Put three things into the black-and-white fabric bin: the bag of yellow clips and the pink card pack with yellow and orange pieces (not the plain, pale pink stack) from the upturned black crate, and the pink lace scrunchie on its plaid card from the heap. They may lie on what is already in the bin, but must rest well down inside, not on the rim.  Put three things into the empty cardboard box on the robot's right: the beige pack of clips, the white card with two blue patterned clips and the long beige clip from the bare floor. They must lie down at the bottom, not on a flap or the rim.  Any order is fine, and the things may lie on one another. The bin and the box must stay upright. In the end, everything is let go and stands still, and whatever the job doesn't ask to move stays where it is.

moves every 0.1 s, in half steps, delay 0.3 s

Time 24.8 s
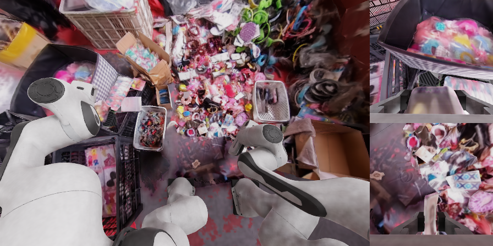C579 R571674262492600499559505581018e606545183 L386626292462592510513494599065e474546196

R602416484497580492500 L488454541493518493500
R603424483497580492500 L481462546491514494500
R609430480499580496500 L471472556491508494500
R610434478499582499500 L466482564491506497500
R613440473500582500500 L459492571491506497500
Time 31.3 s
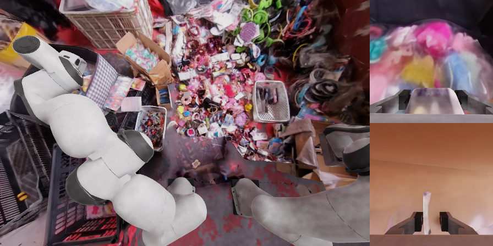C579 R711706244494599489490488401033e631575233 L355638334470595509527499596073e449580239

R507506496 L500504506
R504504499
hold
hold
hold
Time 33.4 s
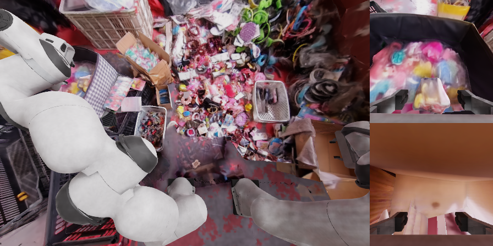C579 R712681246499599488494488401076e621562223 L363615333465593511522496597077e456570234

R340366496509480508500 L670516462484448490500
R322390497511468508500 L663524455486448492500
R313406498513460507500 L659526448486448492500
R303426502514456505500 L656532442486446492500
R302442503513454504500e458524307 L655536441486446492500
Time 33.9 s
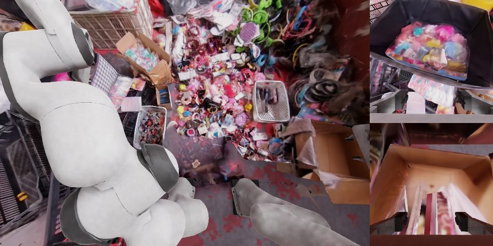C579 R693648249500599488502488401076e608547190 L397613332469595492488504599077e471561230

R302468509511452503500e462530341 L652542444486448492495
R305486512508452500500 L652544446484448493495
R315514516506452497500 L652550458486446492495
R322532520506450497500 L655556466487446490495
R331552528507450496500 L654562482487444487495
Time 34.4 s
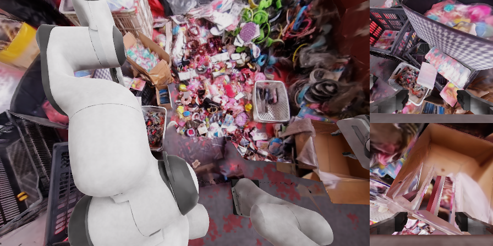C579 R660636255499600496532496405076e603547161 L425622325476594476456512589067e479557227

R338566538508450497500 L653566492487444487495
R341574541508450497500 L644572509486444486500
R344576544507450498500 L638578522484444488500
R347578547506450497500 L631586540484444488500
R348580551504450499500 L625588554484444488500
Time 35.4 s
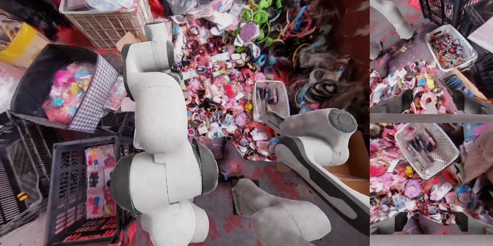C579 R601656275501600507581503442076e603546170 L476651330506590457411524538060e489568240

R374614556499480496500 L586620572488466489500
R392608551497490494500 L565614557491480489500
R409602548496494493500 L549606547496488490500
R437580536497496494500 L533576540498494490500
R459558528 L525550535501496490500
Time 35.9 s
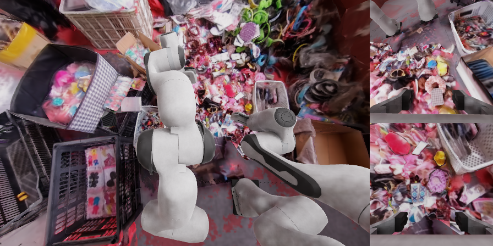C579 R575673284499600510591505458076e593545193 L492673341519587454404527512060e492585253

R479534516 L519522529503498489500
R490516507 L516504524504498487500
R496504501 L513494521504496487500
R496500499 L513494518503496489500
R496500496 L513494515503496489500
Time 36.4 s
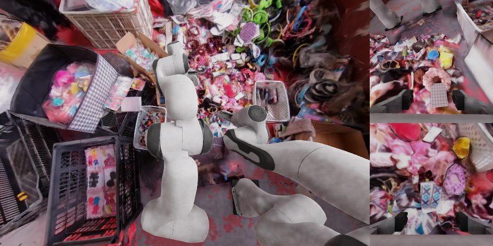C579 R567683289501600508591503459076e582549208 L495685344518586453404526510060e493595258

R496500496 L514496514501498487500
R496500496 L512498511501498490500
R497500494 L507502507500500492500
R499500496 L504502501
R500500494
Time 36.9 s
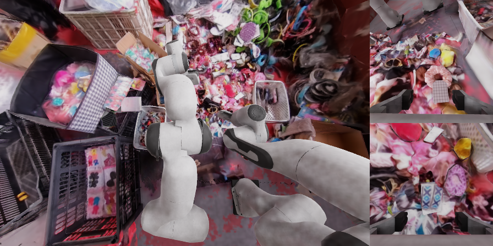C579 R567683289501600509591503460076e581549209 L496684346522586455405529509060e492596258

R501500496 L501498496
R501500496 L500496494
R501500496 L499494496
R501500496 L499496496
L497498497
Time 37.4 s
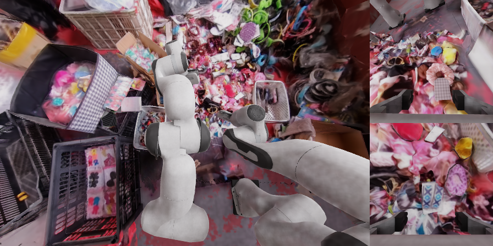C579 R566683289501600509592503460076e581549209 L497685346524586455405531508060e491597259

hold
hold
hold
hold
hold
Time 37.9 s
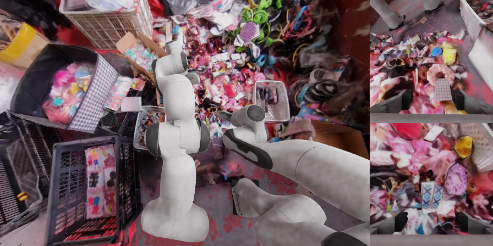C579 R567684289501600508592502460076e581549209 L497684346524586454406532509060e491597259

hold
R501516501 L497518500506500503500
R501534504499500501500 L497536503510502504500
R503562506 L496568504520502505500
R504586510496498501500 L494592506528504508500
R506592511 L499592501526502508500
R506588517 L500582497519502507500
R503570523 L503560497513500504500
R499554524 L501544501510500504500
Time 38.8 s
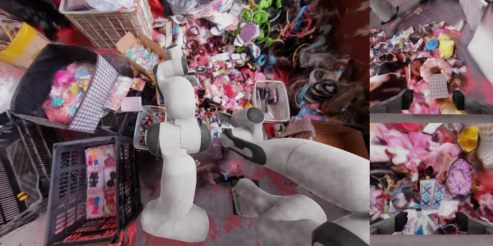C579 R566689288499600508591505459076e579551213 L496693347523589461405530513060e492597259

R498540523 L501532504509500503500
R496532521 L501524504507500501500
R498526520 L503520506507500501500
R499524518 L503518506507500501500
R499522518 L503518506507500501500
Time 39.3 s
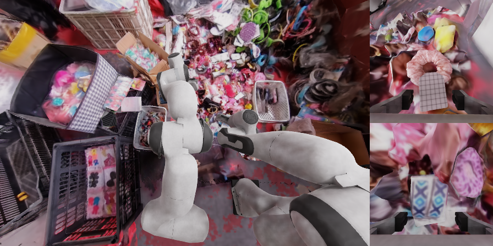C579 R567699288499600507591503460076e576556222 L495703346521591465405527515060e493598259

R499522516 L503518506507500501500
R499520516 L503516506507498501500
R499518516 L504514504506498503500
R499516516500500500495 L504512504506498503495
R497514517500500500495 L504510504506500503495
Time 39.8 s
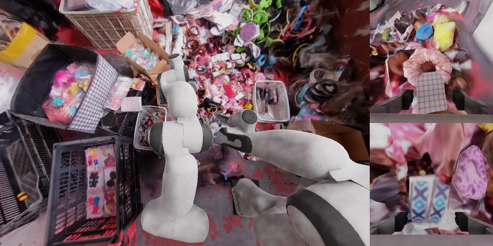C579 R567700288499600507591503460076e575557224 L495704346521591465405527515060e494599259

R497514514499500499495 L504510504506500503495
R499510510499500499495 L504508504504500501495
R499506504497500500495 L503506503503500500495
R500502500499500501495 L501506501503498500495
R500500500499500501495 L500506500501498501495
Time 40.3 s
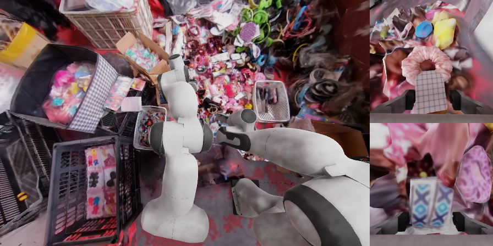C579 R567702290500600507591503460065e575558225 L495705347520592466405527515050e494599259

R500500500500500500495 L500506500501500501495
R500500500500500500508 L499506501501500501495
R499480499 L500486500501500501508
R499460499 L504466499
R500428494 L510434493
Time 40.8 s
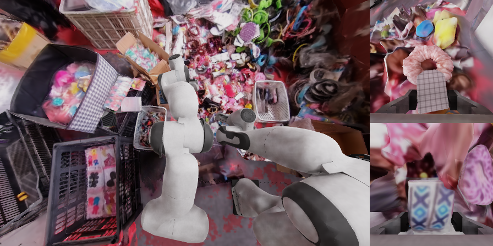C579 R567703290499600507591503460062e575559226 L496705347521592467405527515043e494599259

R498398490 L518404484
R497394483 L518398478
R495400473 L517404474
R497430466 L508432472494496500500
R499458463 L502456472493496502500
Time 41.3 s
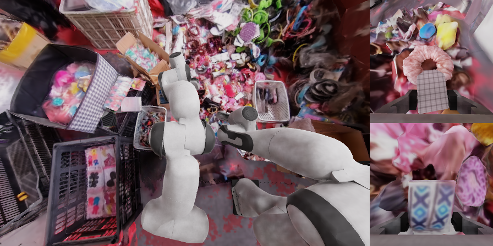C579 R567695293500600508592503461062e576556222 L498697348520593469405526517042e495595257

R499478463 L497474475492496503500
R499488466 L497482477492496503500
R499488469 L498484482492498503500
R500488472 L498482484493498502500
R498486476 L498480487493498502500
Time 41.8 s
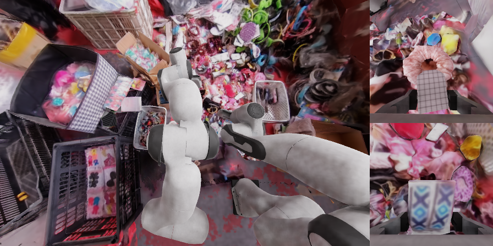C579 R567687292499600508592504461062e579551214 L500691347521593470405527517042e496589254

R500486483 L497482492
R500490492 L497488494
R500494497 L496496496
L496502499
R500504503 L497506500
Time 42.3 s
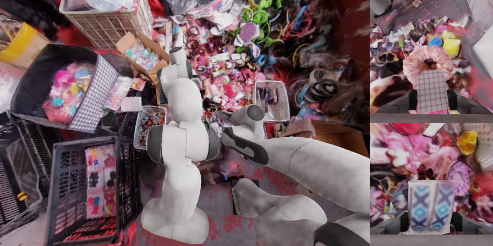C579 R567686289499600507591503460062e580550212 L500688345521592468405527515042e496588254

R500506503 L499506501
R500506503 L500504503
R500506503 L501504504
R500506503 L501504504
R500506503 L501504504
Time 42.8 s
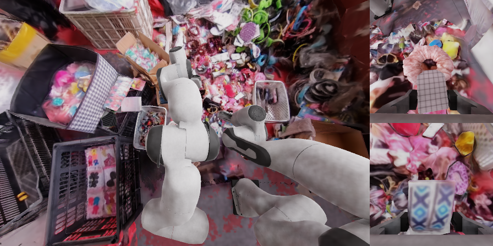C579 R567685288499600507591504459062e581549210 L499688344520592467405526515042e496587254

R500506503 L501504504
R500504503 L501504504
R499504504 L501504504
R500502506 L501504504
R499500507 L501502504
R499500507 L501502504
R499500507 L501502504
R499500504 L500500506
L499500504
hold
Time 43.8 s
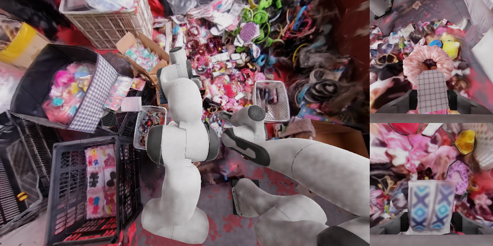C579 R567686288499600507591503459062e581550211 L499689344520592467405526515042e496587254

hold
hold
hold
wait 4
R510488496500504500500 L496484496501506501500
R522478491497506500500 L490468493504512501500
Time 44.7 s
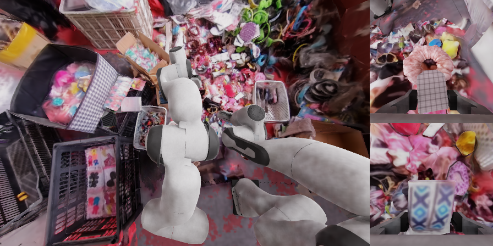C579 R567686289499600507591503460062e581550211 L499689344520592467405526515042e496587254

R548450479497514500500 L476430485506528503500
R570422468496522501500 L466394475509540503500
R590392450494530503500 L454360461510552501500
R601372436493534504500 L448340447510558501500
R608364423493536507500 L438334435509560503500
R609364419493538507500 L434338428509562503500
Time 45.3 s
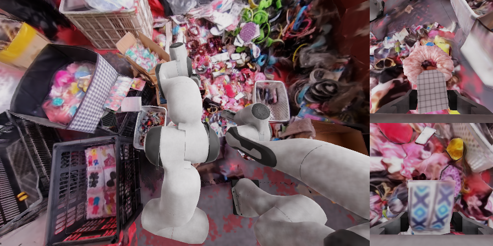C579 R575680289502600506588501453062e586548204 L495679346512594469408522531042e495582250

R612374413496538507500 L425350422509564503500
R613384412494538506500 L421362418509566503500
R614398410496538504500 L412376415509566503500
R616408409496538504500 L408386414507566501500
R620420410496538504500 L399396414507566501500
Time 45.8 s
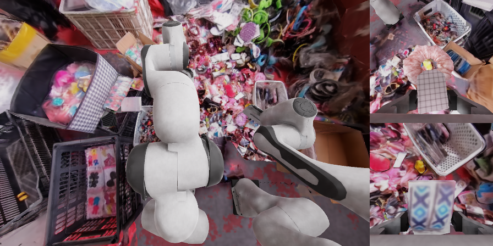C579 R597658281501600502575500434062e600544181 L482650341497597475426514565042e492567238

R623428410494538506500 L391406417510566501500
R626438410493536504500 L381416419511566500500
R629444416494536503500 L376426419513566501500
R633452420493536502500 L373434419514566500500
R636460423492536503500e480510466 L374440417514566500500
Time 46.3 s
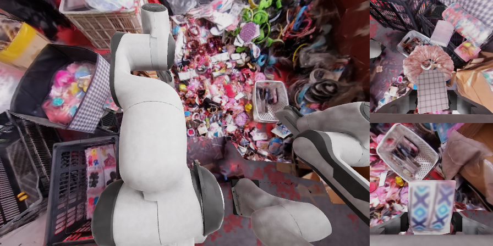C579 R619644269500600499559500419062e604547161 L464630332485597483453508588042e488555224

R637472427492536503500e481500490 L374446420513566498500
R642482431492534503500 L374450423513566501500
R646496441490532504500 L371458429513568501500
R650506448487530504500 L369464434513568501500
R653520456487530504500 L362472439510554501500
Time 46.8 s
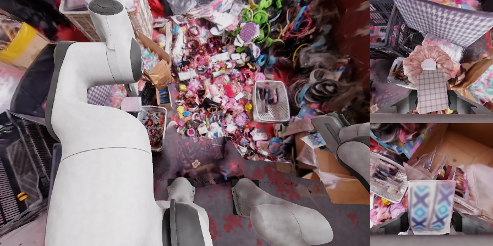C579 R646636257498600498536499407062e602549153 L437615322478597497490500599042e481548209

R656530465485530505500 L355478443507538498500
R655540475487532504500 L348488450507522496500
R658548483487532504500 L342494462506514494500
R653566489487532504500 L334502476506508494500
R648580493486534503500 L329510490503506494500
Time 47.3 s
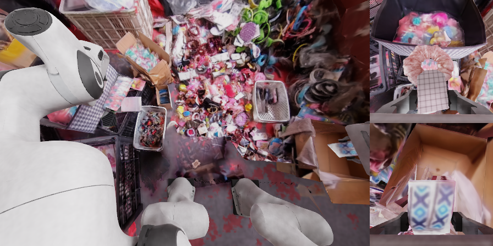C579 R676638246496600496512496401062e604547165 L405606310475596510523496597042e476547202

R627608498487522502500 L322520506501506496500
R610628501486512500500 L319526517
R583652500487502499500 L318530530
R565668496489500500500 L320532540
R549674495492498500500 L330546550
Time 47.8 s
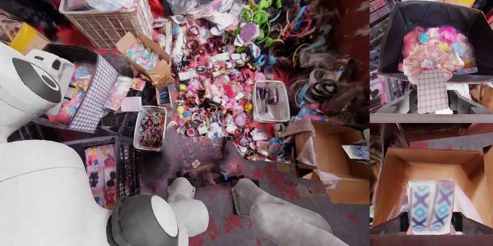C579 R699649244492600496492495400062e610547192 L377605304477597512524493597042e469551209

R541672495494498503500 L338558558
R537656497 L374588562500506497500
R534638499 L403612560500506497500
R530608501 L446612550500506497500
R524582504 L471600542501506499500
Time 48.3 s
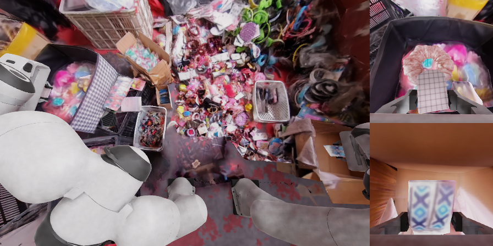C579 R708680244493599491491490401062e618559221 L345613308477597512524494597042e453566228

R520560505 L486570531503506500500
R516546507 L493546524507506501500
R514534505 L495530514507506501500
R511528505 L496522510508504500500
R510516504 L497514506508504500500
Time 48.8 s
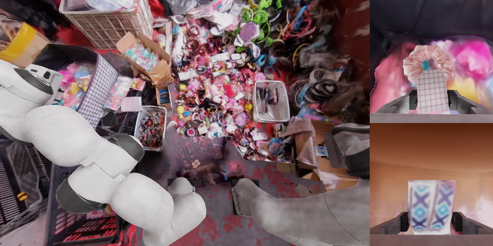C579 R710700243492599488491488401062e627572232 L336634314478597509524497597042e443582236

R510506504 L499508504507504498500
R509500503504498499517 L501502504507504498521
R509496503506498500517 L501500504507504498521
R509494503506498500511 L501500504507504498513
R506496503 L501500504507504498500
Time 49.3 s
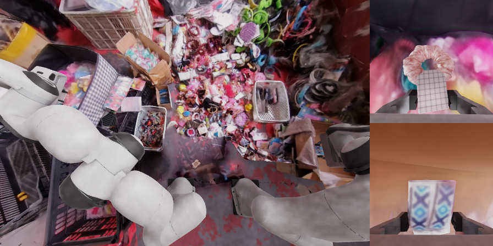C579 R711705244492599488491488401067e629575233 L335638315478597509524497597050e442584237

R504496501 L501500501506504500500
R501496501
hold
L504500496
L504498496
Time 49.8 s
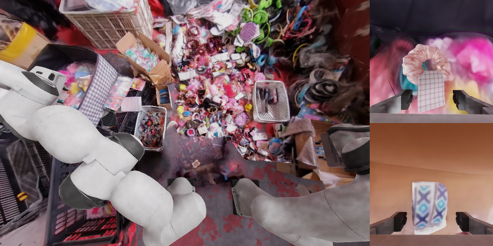C579 R712704244492599490492489401078e630575233 L335638316478597512526494596063e442584237

L506498497
L506498497
L504498499
hold
hold
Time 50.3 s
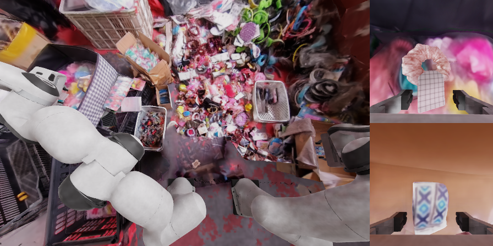C579 R712704244492599490492490401078e630575233 L335638316478597513527493596063e442584237

hold
hold
hold
hold
hold
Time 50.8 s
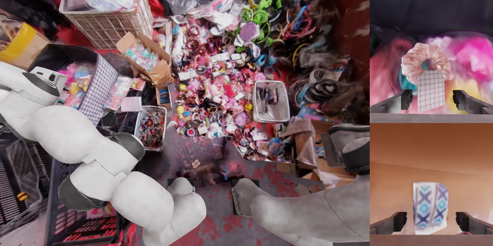C579 R712704244493599491492490401078e629574233 L335638316478597513527493596063e443583237

hold
R497480497 L501490499
R494458497 L501482499
R486424497 L504464496
R479394496 L506450494
R459360499 L510436490499500499516
R442336502 L514430488497500497516
R424324504 L521420481496500499510
R412320504 L526414478
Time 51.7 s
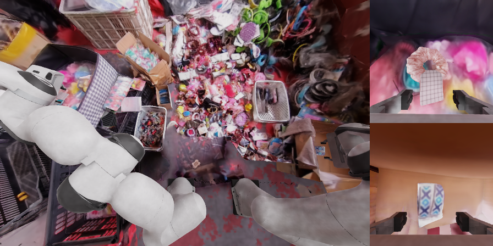C579 R712692244493599491494491401078e625567227 L336633315478596514526492596068e444581236

R395330505 L541416475
R384342505500500503500 L553422474493500499500
R367364505503482506500 L570440473491498492500
R357382507504466507500 L584454473490498485500
R346402507506454508500 L597472477488496480500
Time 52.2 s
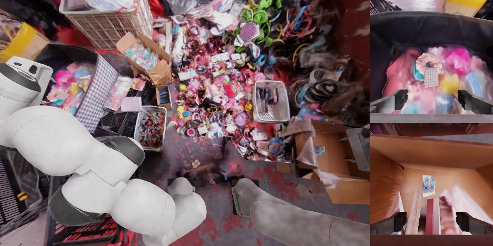C579 R701660246494599489495488401078e612551206 L340617313477596515528491596078e447574233

R337416507506448508500 L606484480488496480500
R332436510504446507500 L609492483487496482500
R330450511504444504500 L613496484487496482500
R329472513503444503500 L614496482487496482500
R331488514501440504500 L613496481488496480500
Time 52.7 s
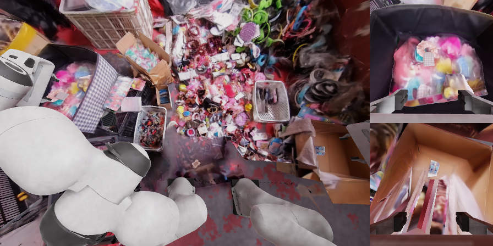C579 R675640249491599489524491403078e606546173 L356611311488599512528492596078e455566228

R335510516501438504500 L611498485487496479500
R339524517501438504500 L610500490487496479500
R345540520500438503500 L608506501487496479500
R346550521500440503500e514504494 L605512509487496482500
R348558528501440504500 L598520522487496482500
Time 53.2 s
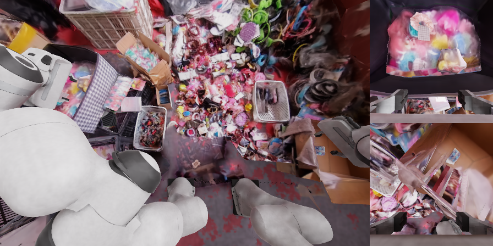C579 R647636254491599488555495417078e604548156 L375612311500600507528493596078e461560225

R346562532503440506500 L592526531488496480500
R348562534502440507500 L584534542490494479500
R349562535500442506500 L576540551490494479500
R352564538500442506500 L563548561490494479500
R352566541499442504500 L555552570488494480500
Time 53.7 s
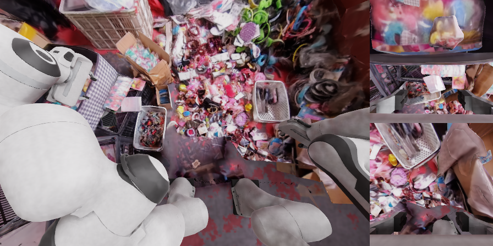C579 R614645259494599486585498447078e607549156 L396616315514599500528496596078e465559225

R351570542499442504500 L547554578488496480500
R351572542499442504500 L544554584488496480500
R352572544499442501500 L540556586488496480500
R355572546499442501500 L537560583488496480500
R355574552499440501500 L528566577490496482500
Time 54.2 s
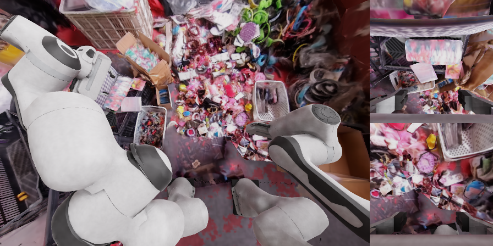C579 R588653264494599486598503479078e608547166 L408625324526596496527497596078e465563230

R357578556499440501500 L525572572491496483500
R355586558499448499500 L518574565493496487500
R354594559499456496500 L515574559494496492500
R353604561497470494500 L511568549496496496500
R350612561498484493500 L506560542497494497500
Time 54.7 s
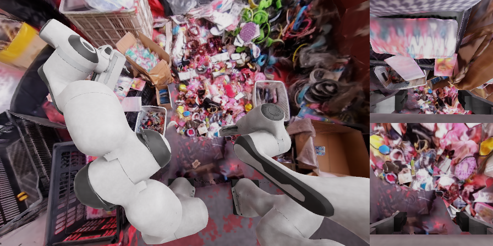C579 R557665269494599486598509520078e595545188 L418639337537592491527499596078e462575241

R369608557498492493500 L501550537499494499500
R388602553498496493500 L496542535501494501500
R420582545500498494500 L493530533501494501500
R444562538 L492522528501494501500
R468540530 L492512526503494500500
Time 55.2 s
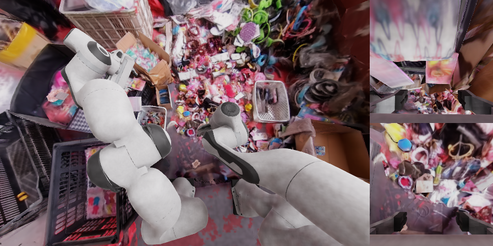C579 R532679275496599485595508531078e575549204 L422650341539591488528501596078e461582246

R482526522 L492508523503494500500
R489518517 L490504521503494500500
R490514513 L490504521503494500500
R492514511 L490504521503494500500
R493516510 L492506520501494501500
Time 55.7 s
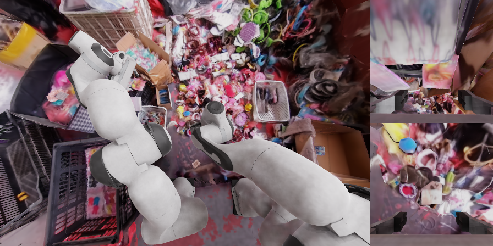C579 R526685279497599485595507531078e566553211 L422653342539591488528501596078e461584248

R493516510 L492506517501494501500
R496514507 L493504513
R497510506 L494502509
R500504503 L497498503
hold
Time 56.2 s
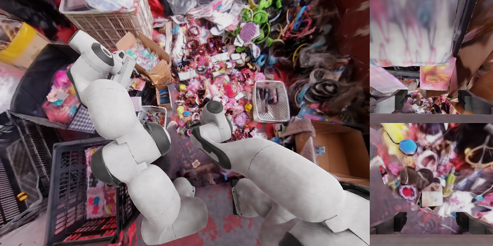C579 R525687280498599485595507531078e565554212 L421653344539591489526500597078e460585248

R503494500 L501496499
R501494499 L503498497
R500494497 L503500497
R500496497 L503500497
R501496496 L503500497
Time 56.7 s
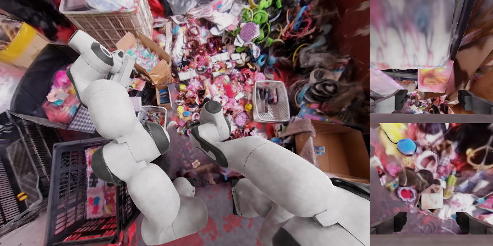C579 R525688280498599485595506532078e563555213 L420653345539592490525500597078e459586249

R501496496 L501500496
R501496496 L501500496
R501496496 L501500496
R511506494504498496495 L501502496499500499500
R524516493511498491495 L501504496499500496500
R538528489518498487500 L503506497
R548538485522498483500 L501508499498498493500
R551544482525500480494 L501508499497496492500
R549546481525500480495 L501508499497496492500
R548550482528502480494 L500508500497498492500
